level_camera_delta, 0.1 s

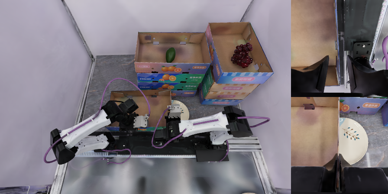R 119 816 314, 7 47 88, 100 -7 -4, 3. L -139 819 266, 27 96 -1, -7 1 -100, 41. Camera 955, -4 87 49, 100 5 0

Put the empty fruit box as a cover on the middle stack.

R489499499500502509497 L497470501500499502505
